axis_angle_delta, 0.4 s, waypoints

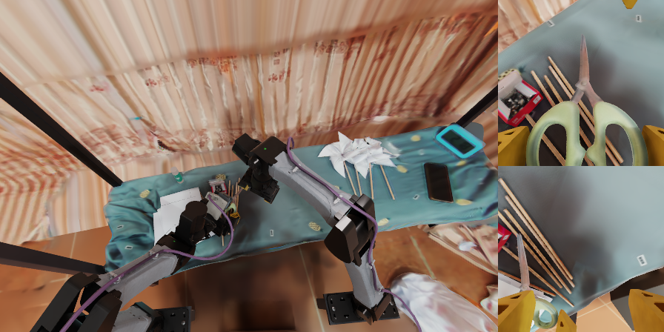R 344 -24 137, 1 9 -100, -56 -82 -8, 64. L 316 84 92, 63 -54 -56, -65 -76 0, 76. Camera 46 20 835, 50 -3 -87, -8 -100 -1

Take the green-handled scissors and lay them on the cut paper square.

right position: -0.2 7.4 -1.9; rotation: -0.16 -0.63 0.76 19.4; gripper: 7.9
left position: -2.8 13.1 -1.0; rotation: -0.22 -0.45 -0.87 3.2; gripper: 5.6
